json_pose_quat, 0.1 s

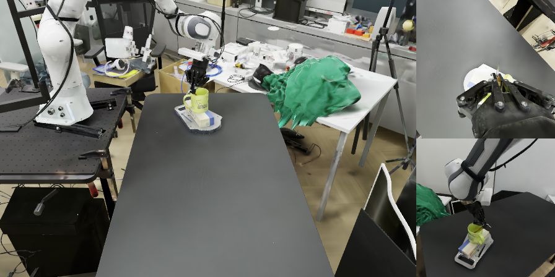R 489 160 185, -28 -32 -91, -75 66 0, 8. Camera 517 -1199 876, 3 82 -58, 100 -3 0
{"arm": {"position": [0.489, 0.160, 0.185], "rotation": [0.197, 0.404, -0.889, 0.088], "gripper": 0.008}}

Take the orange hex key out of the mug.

{"arm": {"position": [0.471, 0.145, 0.252], "rotation": [0.193, 0.407, -0.890, 0.072], "gripper": 0.000}}
